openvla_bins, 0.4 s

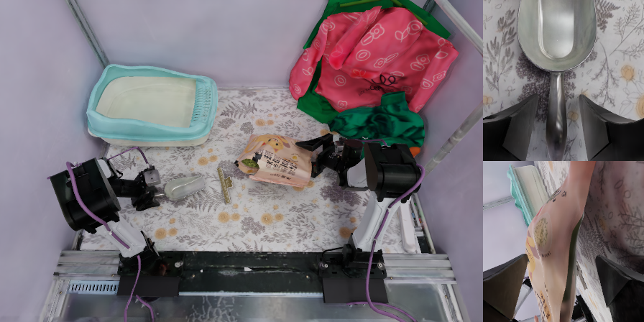R 214 -27 1053, -64 -40 66, 14 77 62, 87. L -297 123 1014, 72 14 68, 30 81 -50, 52. Camera 959, -2 -51 -86

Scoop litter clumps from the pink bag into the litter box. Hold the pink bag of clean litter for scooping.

128 128 128 128 128 128 245 128 129 128 128 128 128 140
